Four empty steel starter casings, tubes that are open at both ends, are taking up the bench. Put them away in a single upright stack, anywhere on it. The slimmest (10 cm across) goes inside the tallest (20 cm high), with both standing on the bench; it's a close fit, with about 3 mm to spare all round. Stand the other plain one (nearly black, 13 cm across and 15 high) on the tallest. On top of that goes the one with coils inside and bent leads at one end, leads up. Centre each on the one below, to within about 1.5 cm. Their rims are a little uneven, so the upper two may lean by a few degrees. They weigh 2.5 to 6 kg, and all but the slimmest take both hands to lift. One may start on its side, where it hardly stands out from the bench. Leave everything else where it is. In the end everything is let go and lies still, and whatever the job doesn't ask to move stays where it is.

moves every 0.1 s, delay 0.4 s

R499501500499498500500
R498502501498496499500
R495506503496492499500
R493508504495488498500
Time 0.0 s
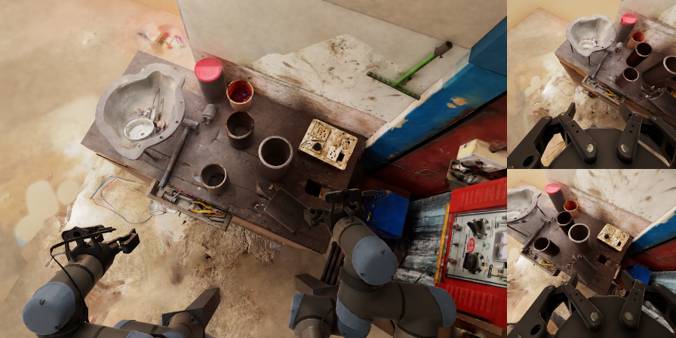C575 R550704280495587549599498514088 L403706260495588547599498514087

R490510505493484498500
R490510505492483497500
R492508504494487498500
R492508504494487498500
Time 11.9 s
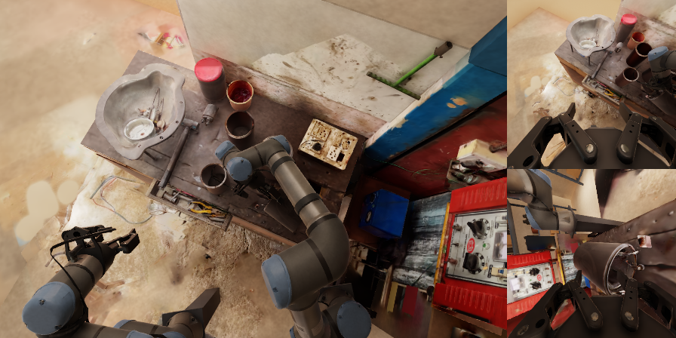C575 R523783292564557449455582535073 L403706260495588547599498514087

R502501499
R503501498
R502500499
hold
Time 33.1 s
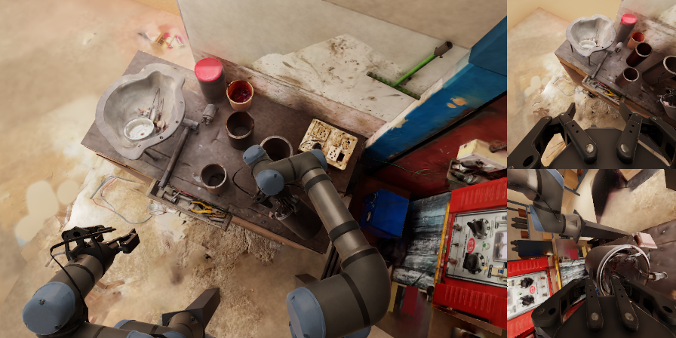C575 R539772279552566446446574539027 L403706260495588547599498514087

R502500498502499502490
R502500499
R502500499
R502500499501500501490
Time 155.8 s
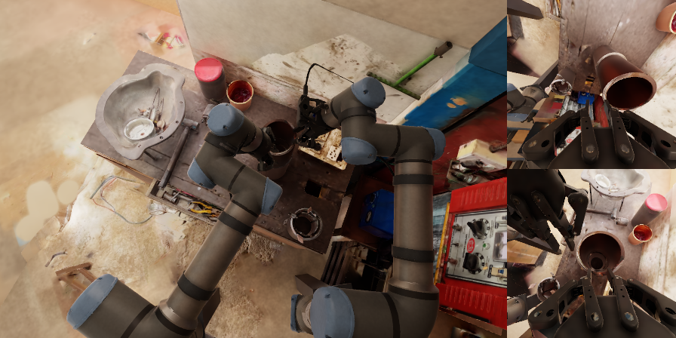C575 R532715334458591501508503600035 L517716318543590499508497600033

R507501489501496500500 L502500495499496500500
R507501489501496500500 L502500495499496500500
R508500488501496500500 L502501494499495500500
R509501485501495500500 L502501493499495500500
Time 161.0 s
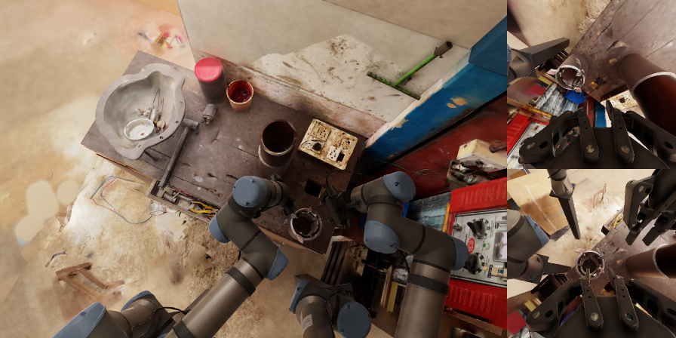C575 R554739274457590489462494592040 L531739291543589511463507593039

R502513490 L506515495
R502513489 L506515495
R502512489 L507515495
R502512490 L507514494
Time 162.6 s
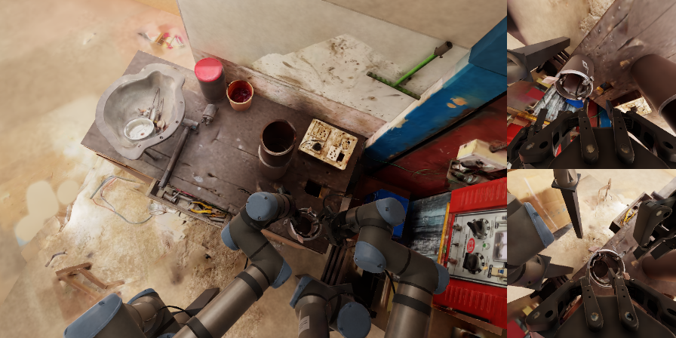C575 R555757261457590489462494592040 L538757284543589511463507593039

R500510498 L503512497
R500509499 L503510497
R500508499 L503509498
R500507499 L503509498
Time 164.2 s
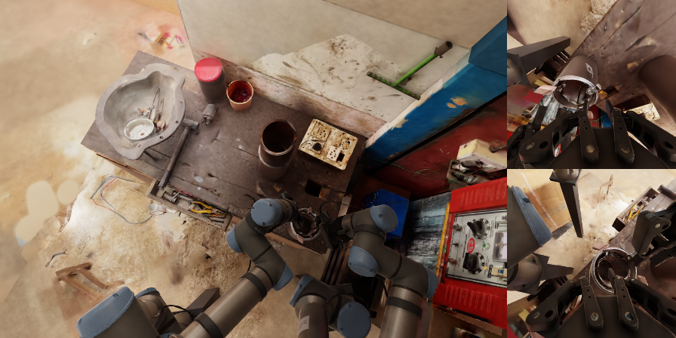C575 R554766259457590489462493592040 L541766282543589511463507593039

R501503500 L501505499
R500503500 L501505499
R500503500 L501505499
R500503500 L502505499
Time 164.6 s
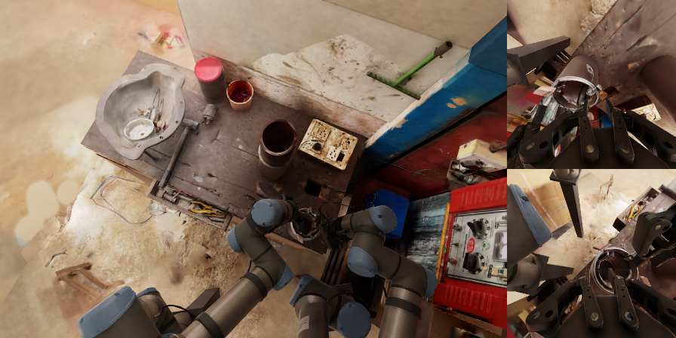C575 R554767259457590489462494592040 L541767281543589511463507593039

R500503500 L502505499
R500502500 L501504500
L500503500
L500502500
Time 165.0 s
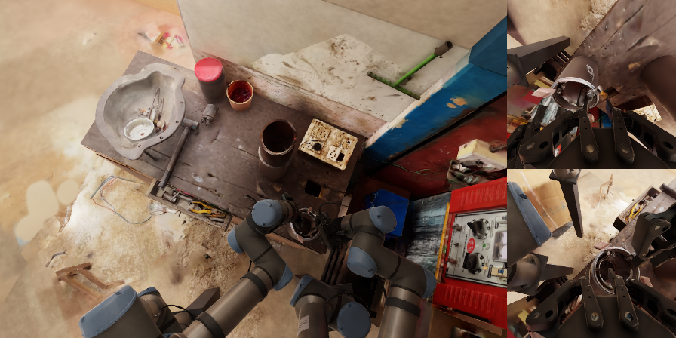C575 R554768258457590489462494592040 L542768281543589511463507593039

L500502500
L500502500
hold
hold
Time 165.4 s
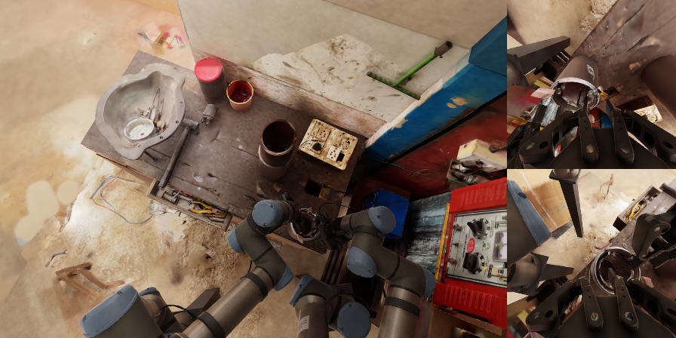C575 R554768258457590489462494592040 L542769281543590511463507593039

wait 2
R499504500 L503504500
R497508499 L504508500
R497507499 L504507501
R496506499 L503506501
R497506499 L504506501
R496508498 L505507501
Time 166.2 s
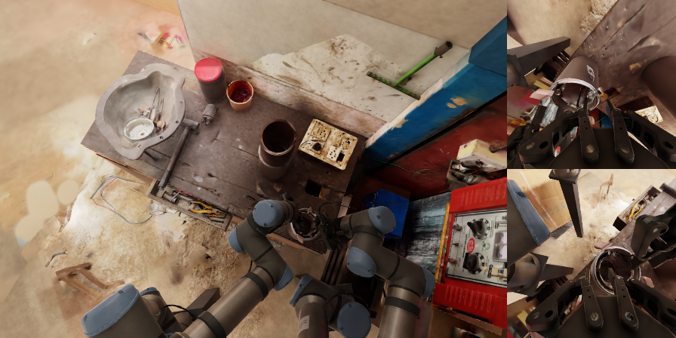C575 R554770258457590489463493592040 L543771281543590511463507593039

R496507499 L504506501
R496506499 L503505501
R497506499 L503505501
R498504499 L502503501
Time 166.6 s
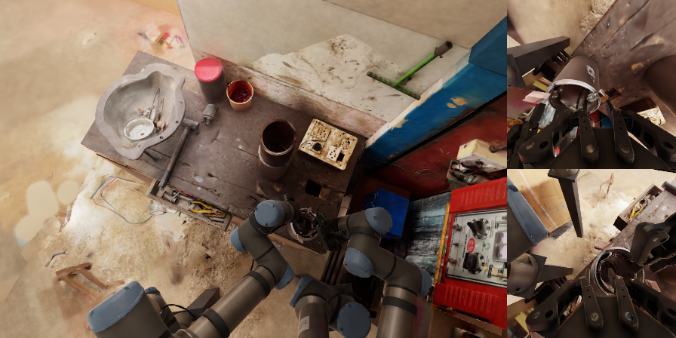C575 R553772258457590489463493592040 L544773281543590511463507593039

R498503500 L502503501
R498503500 L502503501
R498504499 L503504501
R498504499 L503503501
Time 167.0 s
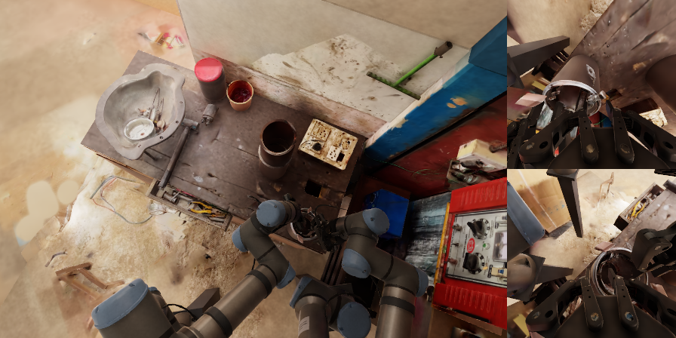C575 R552774257457590489463493592040 L545775282543590511463507593039

R498503499 L502502501
R498503500 L502502501
R498503499 L502502500
R498503500 L502502500
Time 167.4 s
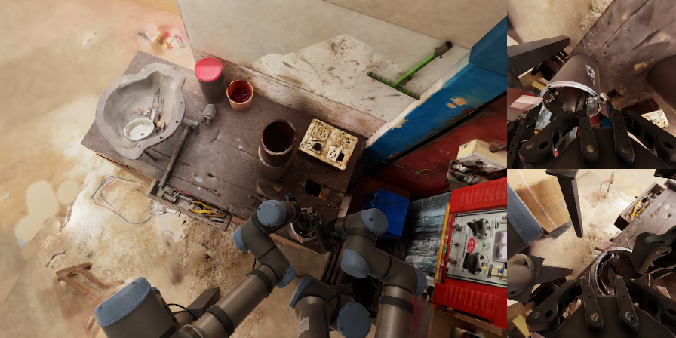C575 R551775257457590489463493592040 L545777282543590511463507593039

R498502499 L502502500
R498502500 L501502501
R498502499 L501502501
R498502500 L501502501
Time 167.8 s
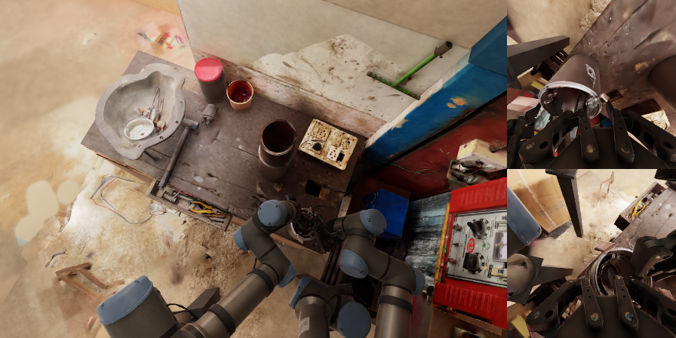C575 R551777257457590489463494593040 L546777282543590511463507593039

R499502499 L502502501
R499503500 L502502501
R499503499 L502502501
R498503500 L502501501
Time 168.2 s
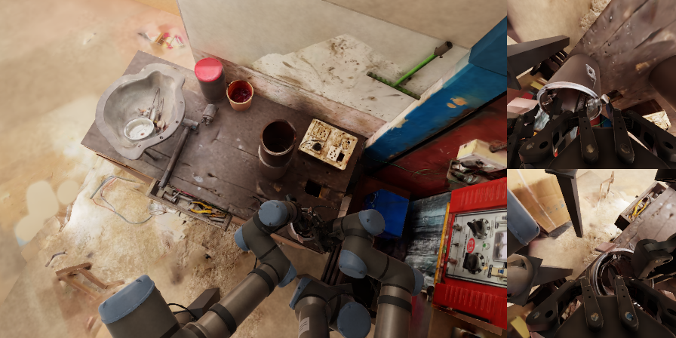C575 R550777257457590489463493592040 L546778282543590511463507593039

R498501499
hold
hold
hold
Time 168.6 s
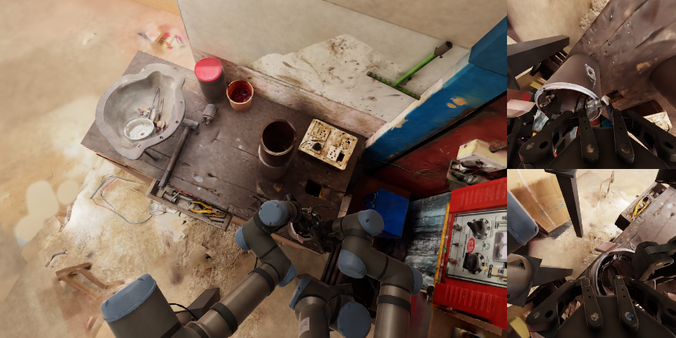C575 R550778257457590489463494593040 L546779282543590511463507593039

R500500500500500500486 L501499500500500500487
R500500500500500500486 L501499500500500500487
R500500500500500500487 L501500499500500500487
L500500500
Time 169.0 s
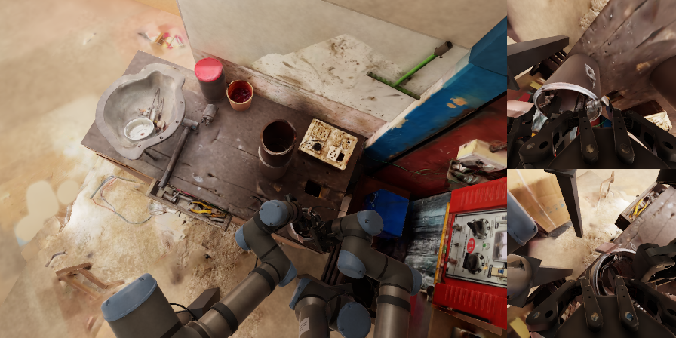C575 R550778257457590489463494593040 L546779282543590511463506593039

hold
hold
hold
hold
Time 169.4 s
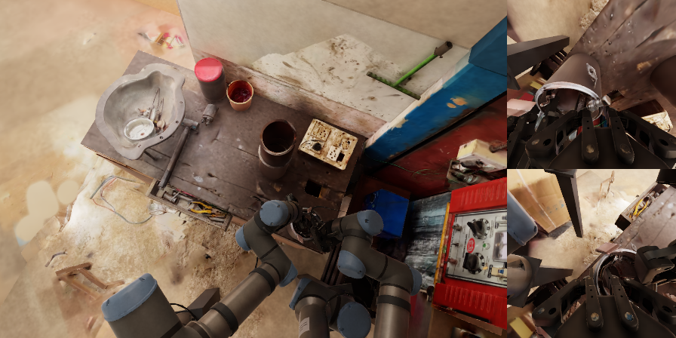C575 R550778257457590489463494593025 L547779282543590511463507593026

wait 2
R500500500500500500474 L499500500500499500473
R500500500500500500474 L499500500500499500473
R500500500500500500475 L499500500500500500474
L497498500500500500476
L499498501500500499477
L499498500500500499477
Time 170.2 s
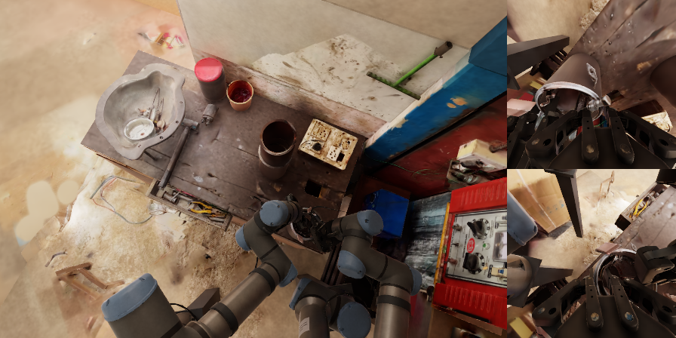C575 R550778257457590489463493593025 L547779282543590511463507592023

L500498501
L500498501
L500498501
L500498501
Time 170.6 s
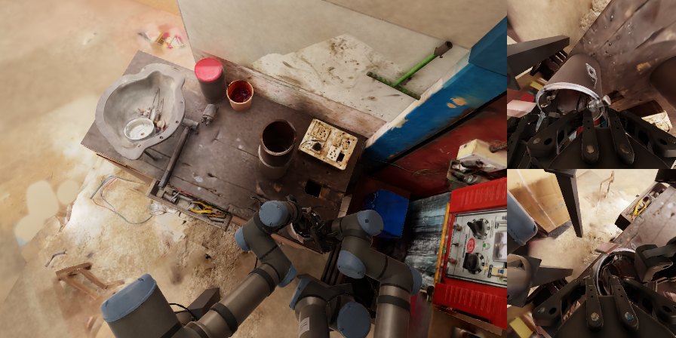C575 R550778257457590489463493593025 L546779282543590511463507593022

L500498501
L500498501
L500498501
L500498501
L500498501
L500498501
L500498501
L500498501
R500500500500500500514 L500498501500500500514
R500500500500500500510 L500498501500500500512
R500500500500500500510 L500498501500500500512
L499499500500500500507
hold
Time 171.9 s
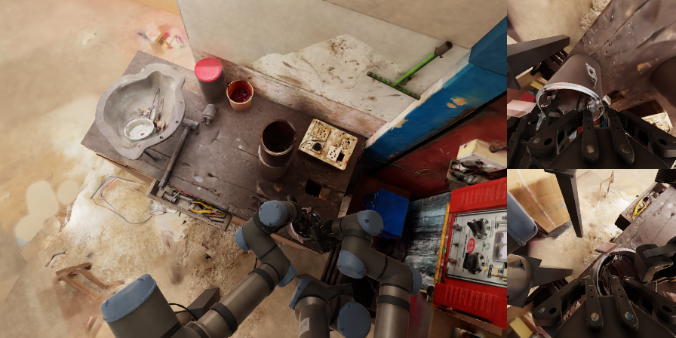C575 R550778257457590489463493593025 L546779282543590510463507593022

hold
hold
hold
hold
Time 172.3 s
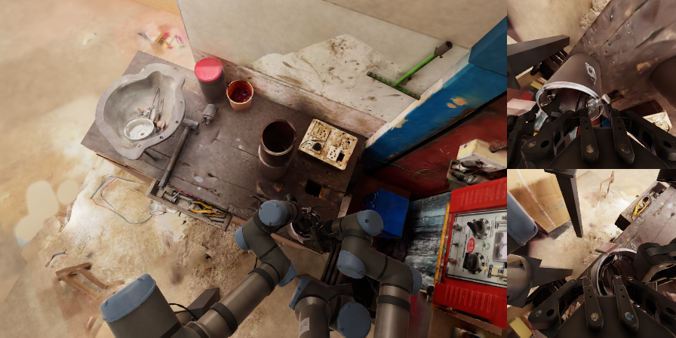C575 R550778257457590489463493593034 L546779282543590511463507593034

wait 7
L501500500
L502500500
L503500501
R499500500 L504500501500499500500
L504501500
L503502500
L502502500
L502501500
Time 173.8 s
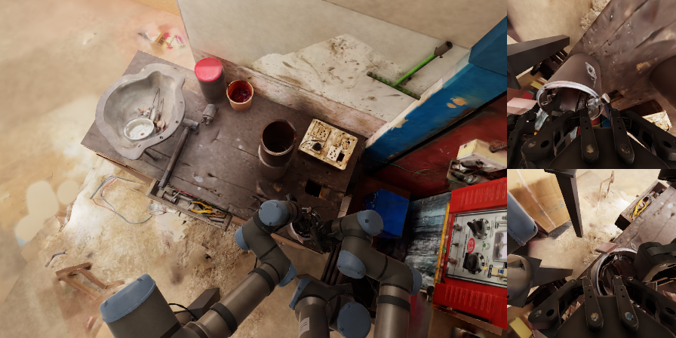C575 R550778257457590489463493593034 L547779282543590511463507593034

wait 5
R500500500500500500491 L502501500500500500491
R500500500500500500491 L502501500500500500491
R500500500500500500492 L501501500500500500491
hold
hold
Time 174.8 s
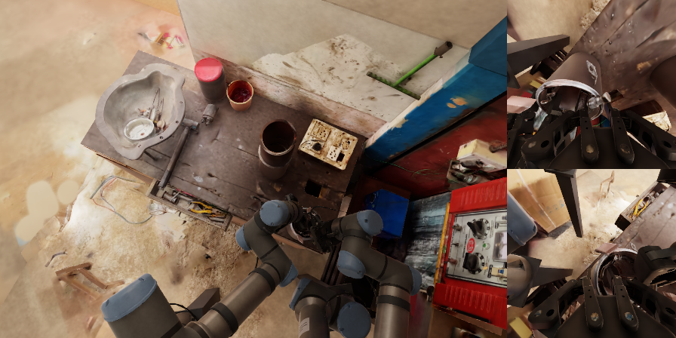C575 R550778257457590489463494593034 L547779282543590511462507592034

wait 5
R500500500500500500474 L500500501501500500474
R500500500500500500474 L500500501501500500474
R500500500500500500475 L500500501501500500474
L499499499500500500475
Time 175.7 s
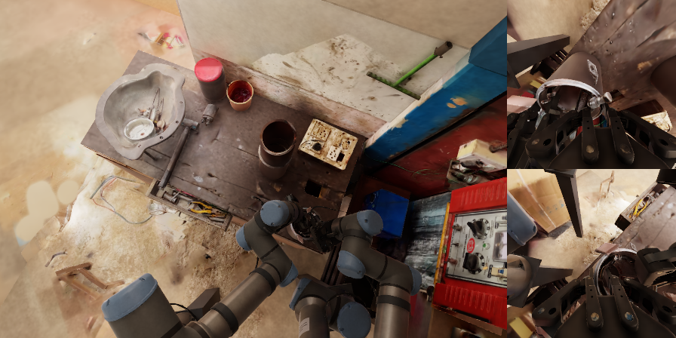C575 R550778257457590489463493593025 L547779282543590511462507592025

R500497499 L501499500500500500476
R500500500 L500500500500500500476
hold
R501495499 L500499500
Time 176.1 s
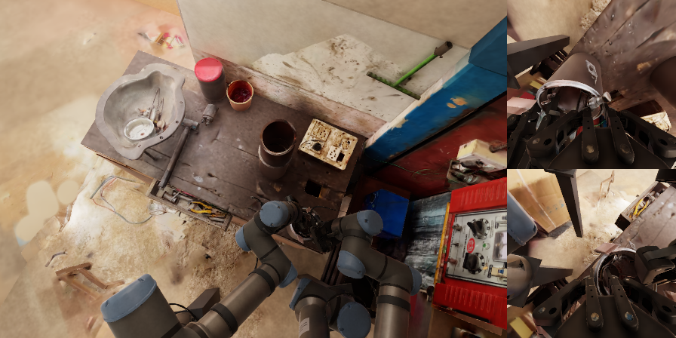C575 R550778257457590489463494593024 L547779282543590511462507592024

R500495500 L499499499
R501489499
R500490500
R500487499
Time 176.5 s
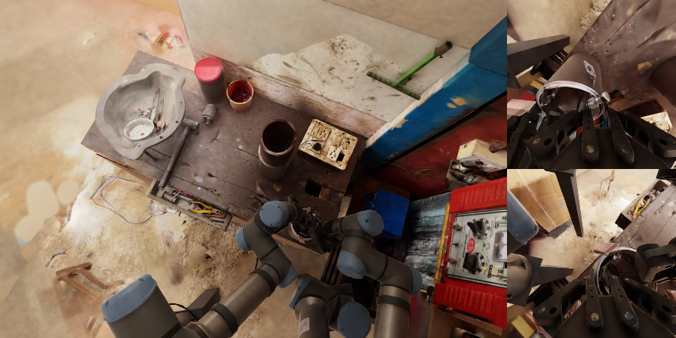C575 R551779257458590489463494593023 L547779281543590511462507592023

R500488505 L499499499
R500484505
R499484507 L500499499
R499478506 L501499500
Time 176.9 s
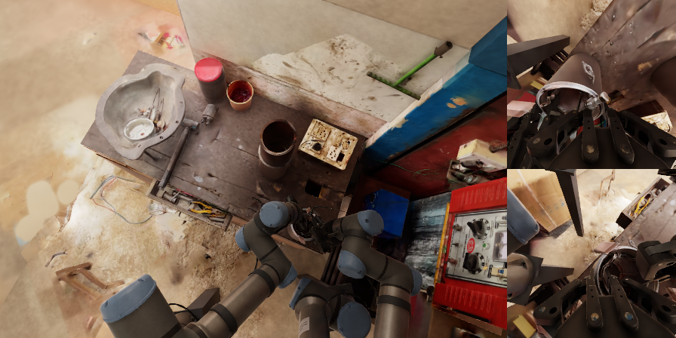C575 R551779257459590488463495593023 L547779281543590511462507592022

R499480507 L501499500
R500474509
R498476511503500502490
R499473510
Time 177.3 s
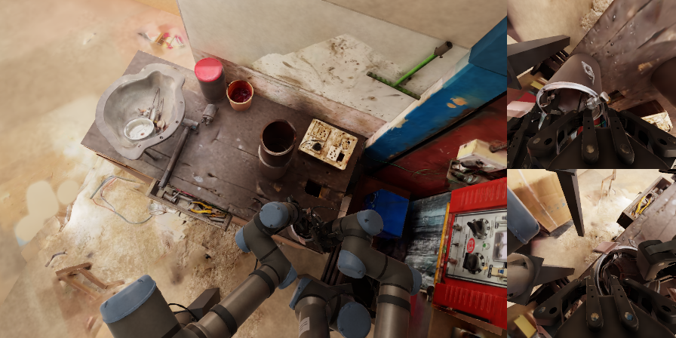C575 R551780256459590488463496593023 L547779281543590511462507592022

R499473510
R499477511502500502490
R500500500500500500490 L500500500
R500500500 L500500500
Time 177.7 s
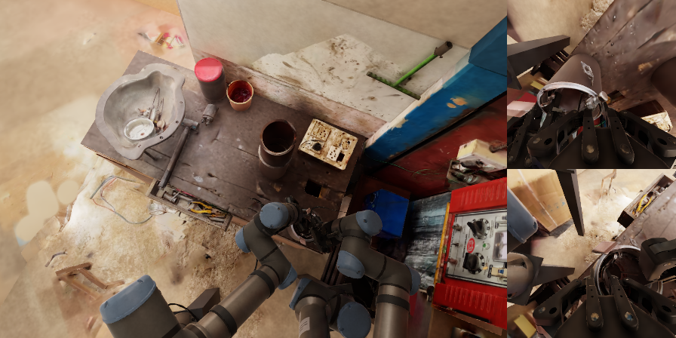C575 R551780256459590487463496593023 L547779280543590511462507592022

R500490503
R500491504 L499499500
R498495505 L498498499
R499491505 L499498500
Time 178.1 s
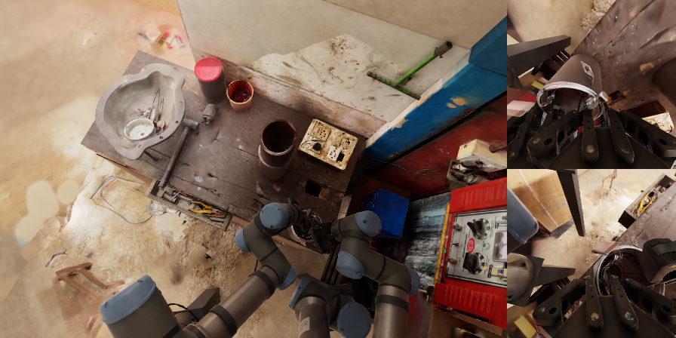C575 R551781255459590487463497593024 L547779280543590511463507592022

R499491506 L500498500
R501495504 L502498500
R499492505 L501498501
R499487506 L501498501
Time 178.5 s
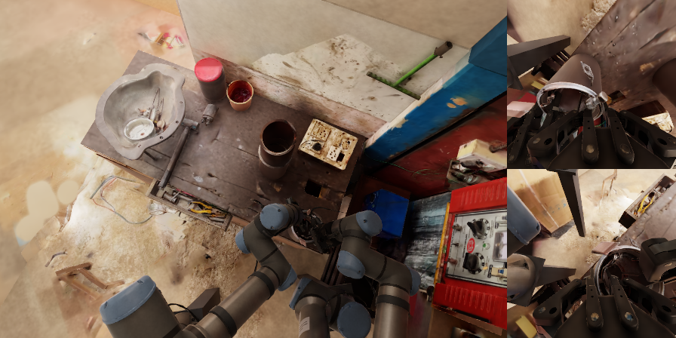C575 R551780255459590486463498593023 L546779280542590511462506592022

R500481506 L501498502
R499481507 L501498502
R499481507 L500498501
R499477507501500500475 L500498500
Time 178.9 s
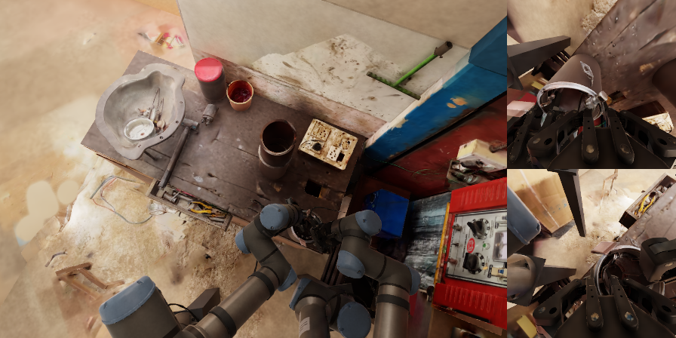C575 R551781254459590486462498593024 L547779279542590511462507592022

R499481507501500500476
R501476507500500500475 L500498499
R500480506501500500514 L499498498499500500514
R500500500500500500510 L500500500500500500512
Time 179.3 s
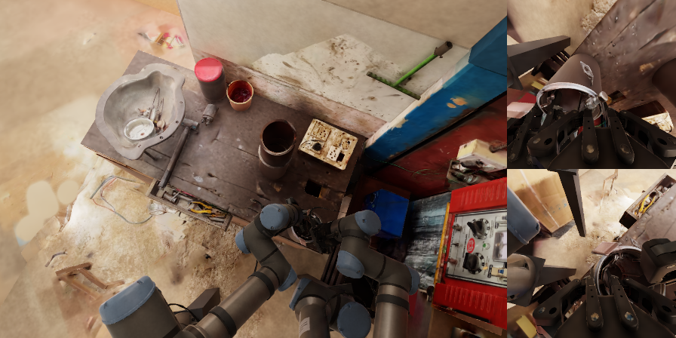C575 R550782255459590486462497593025 L547779279543590511462507592022

R500500500500500500510 L500500500500500500513
R501498499500500500506 L500500501500500500508
hold
hold
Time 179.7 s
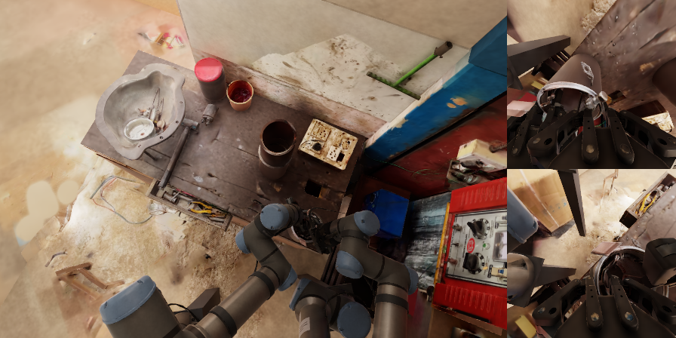C575 R550783255459590486462497593029 L547779279543590510462507592026

hold
hold
R500498501
R499497502 L500501501
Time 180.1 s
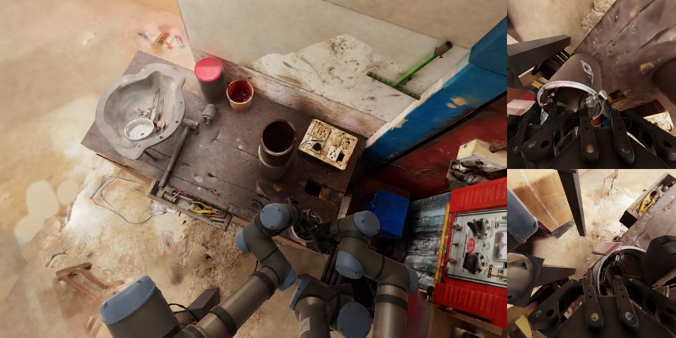C575 R551782254459590486462497593035 L547778279543590511462507592034

R499496503 L501501502
R499496502501500501500 L501501502
R499496502 L500501502
R499496502
R499497502 L501500501
R499497502 L501500501
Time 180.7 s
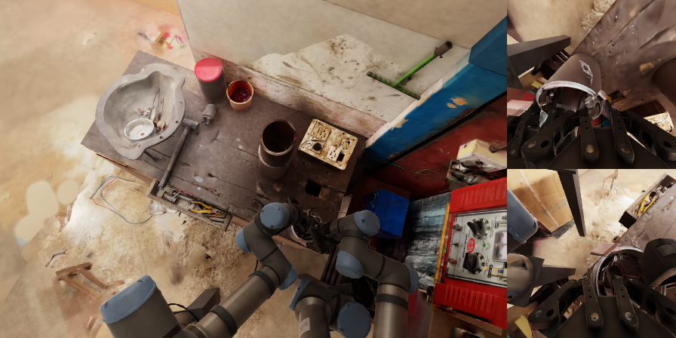C575 R550782255459590486462497593035 L547779280543590510462507592034

R499497502501500500500
R499497502 L501500501
R499496502 L501500501
R498497502501500501500
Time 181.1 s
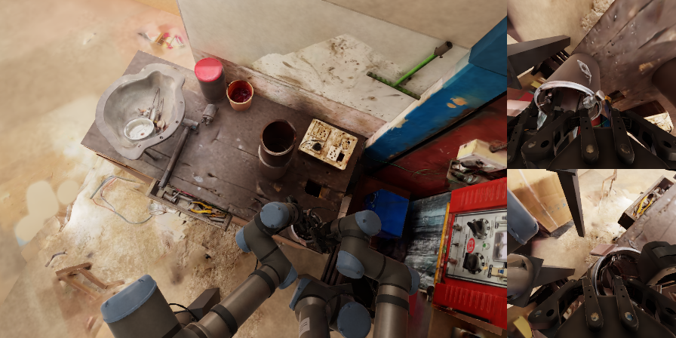C575 R550781255459590487462496593034 L547779280543590510462507592034

R498496502 L501501501
R498496503 L501501501
R498496502 L501501502
R498496503501500501500 L501501502
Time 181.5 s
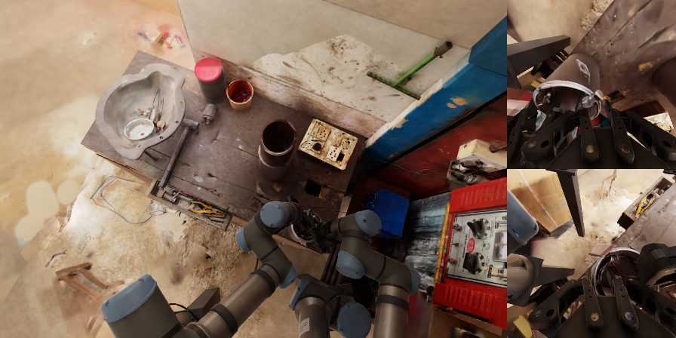C575 R550780256459590487462496593034 L547779281543590510462507592034

R498497502
R500500500500500500500 L500500500
R500500500 L500500500
R501500500
